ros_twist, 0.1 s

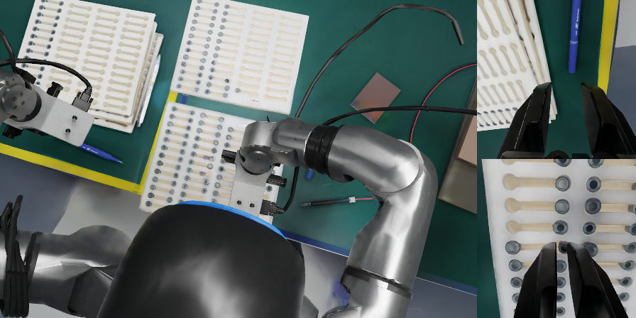R 169 3 13, -26 -1 -97, -7 100 1, 8. L 165 338 107, 0 10 -100, -99 11 1, 24. Camera 100 5 688, 16 5 -99, 28 -96 0

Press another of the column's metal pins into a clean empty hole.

right_twist: {linear: {x: 0.000, y: 0.000, z: 0.000}, angular: {x: 0.00, y: 0.00, z: 0.00}}
right_gripper: {position: 0.000}
left_twist: {linear: {x: 0.000, y: 0.000, z: 0.000}, angular: {x: 0.00, y: 0.00, z: 0.00}}
left_gripper: {position: 0.024}
